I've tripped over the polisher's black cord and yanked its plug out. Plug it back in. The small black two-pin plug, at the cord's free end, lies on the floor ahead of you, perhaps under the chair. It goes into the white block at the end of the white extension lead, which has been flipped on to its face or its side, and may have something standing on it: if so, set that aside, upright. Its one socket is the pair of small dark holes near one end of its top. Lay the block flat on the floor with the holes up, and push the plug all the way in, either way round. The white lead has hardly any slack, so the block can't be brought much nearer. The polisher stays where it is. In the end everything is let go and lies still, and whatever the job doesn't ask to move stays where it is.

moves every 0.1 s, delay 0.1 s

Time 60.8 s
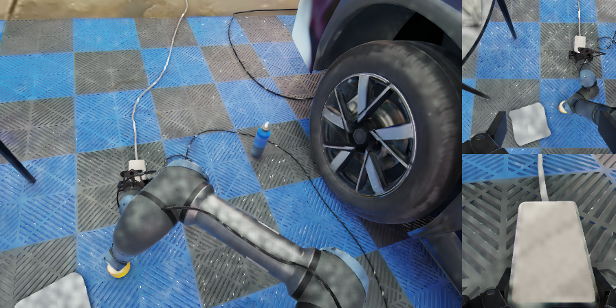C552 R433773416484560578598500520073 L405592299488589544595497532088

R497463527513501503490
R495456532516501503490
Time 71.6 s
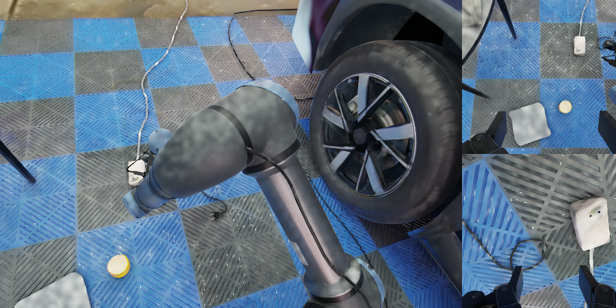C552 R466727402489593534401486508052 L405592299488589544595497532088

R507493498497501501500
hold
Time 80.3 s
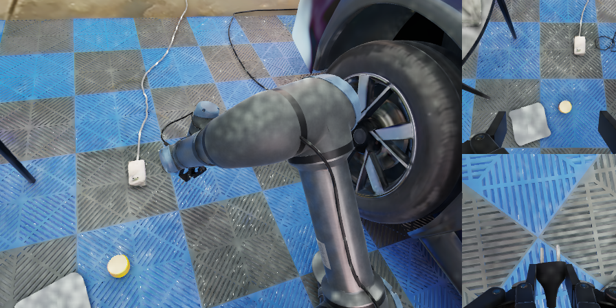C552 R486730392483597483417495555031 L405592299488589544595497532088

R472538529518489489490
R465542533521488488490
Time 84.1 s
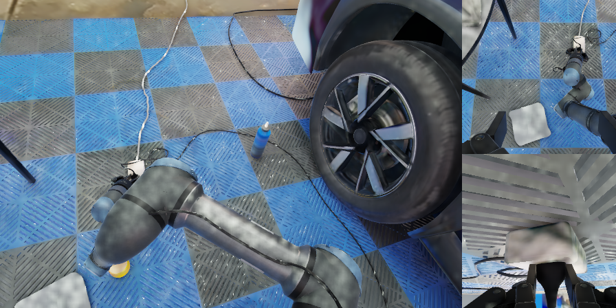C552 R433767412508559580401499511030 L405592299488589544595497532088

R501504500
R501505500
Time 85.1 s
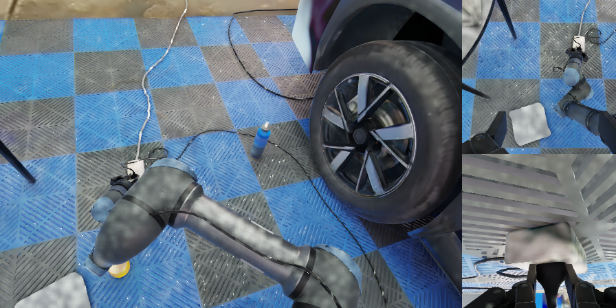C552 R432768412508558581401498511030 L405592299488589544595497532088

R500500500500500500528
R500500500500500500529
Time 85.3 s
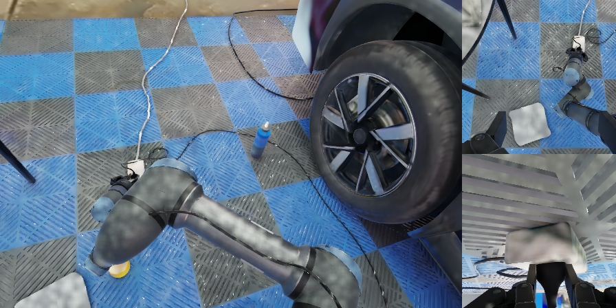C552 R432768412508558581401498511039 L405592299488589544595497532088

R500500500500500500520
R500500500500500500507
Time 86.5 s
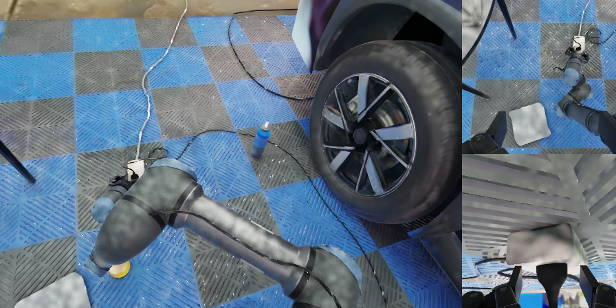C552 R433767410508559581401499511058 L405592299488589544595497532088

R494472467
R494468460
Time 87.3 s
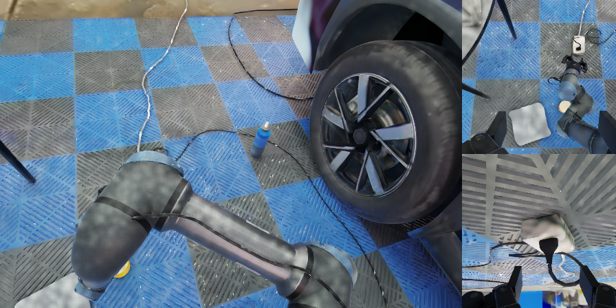C552 R431754392508558581401499511058 L405592299488589544595497532088

R499498500
R499498500
R499498500
R499498501
R499498500
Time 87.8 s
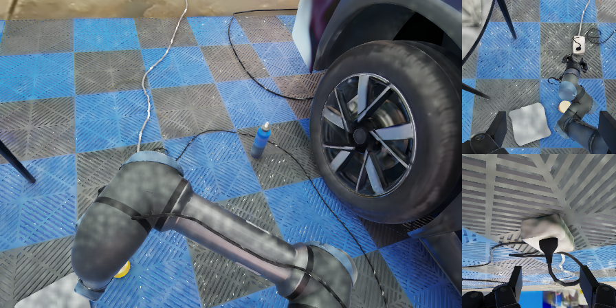C552 R431753392508558581401498511058 L405592299488589544595497532088

hold
hold
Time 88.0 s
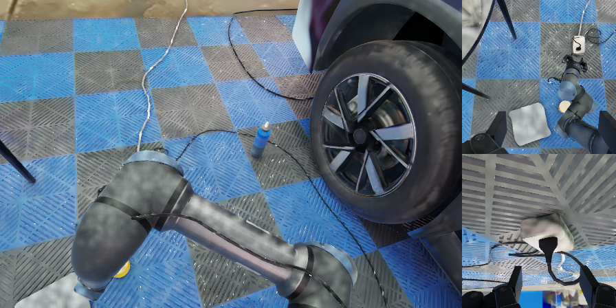C552 R430753392508558581401498511058 L405592299488589544595497532088

hold
hold
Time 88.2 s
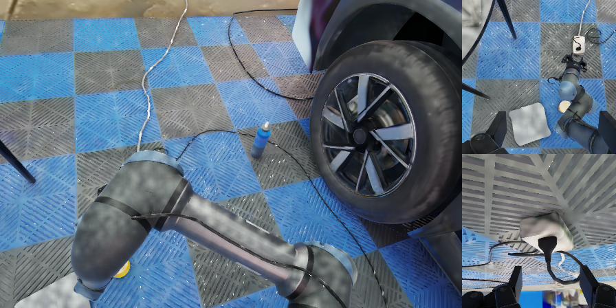C552 R430753392508558581401498511058 L405592299488589544595497532088

hold
hold
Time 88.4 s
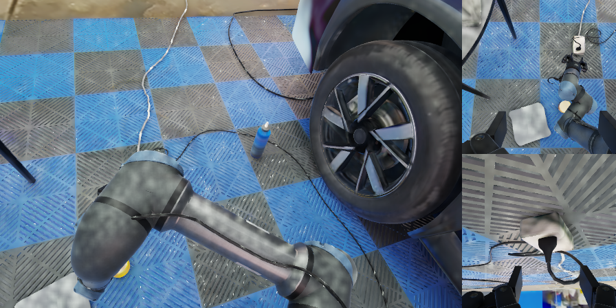C552 R430753392508558581401498511058 L405592299488589544595497532088

hold
hold
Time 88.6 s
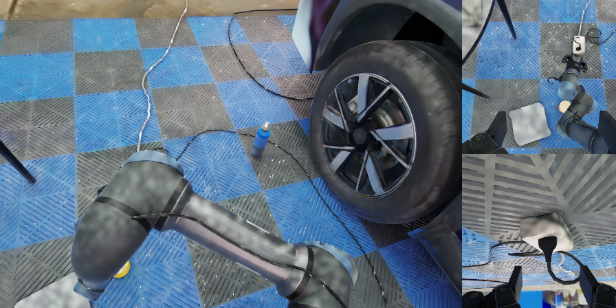C552 R430753392508558581401498511058 L405592299488589544595497532088

hold
hold
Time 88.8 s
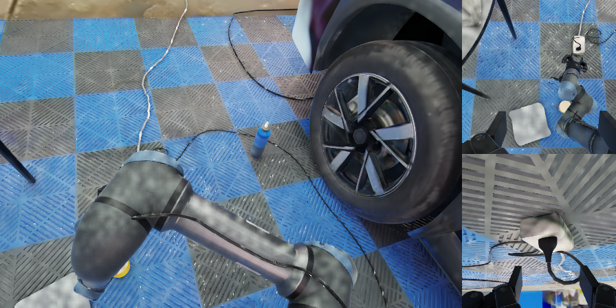C552 R430753392508558581401498511058 L405592299488589544595497532088

hold
hold
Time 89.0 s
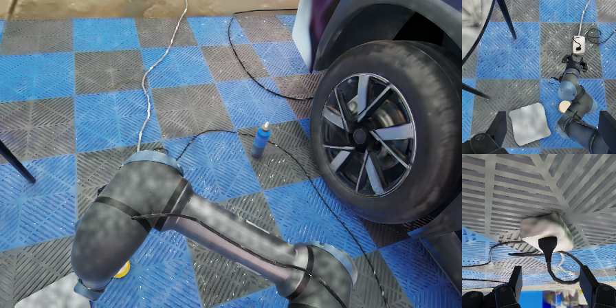C552 R430753392508558581401498511058 L405592299488589544595497532088

hold
hold
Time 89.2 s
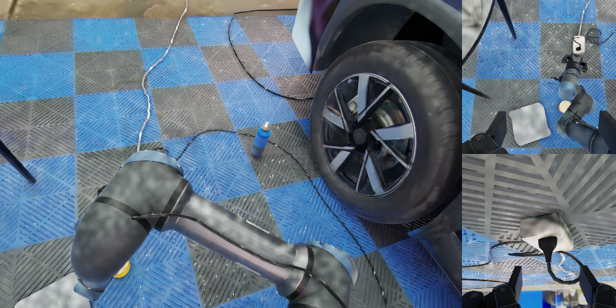C552 R430753392508558581401498511058 L405592299488589544595497532088

done
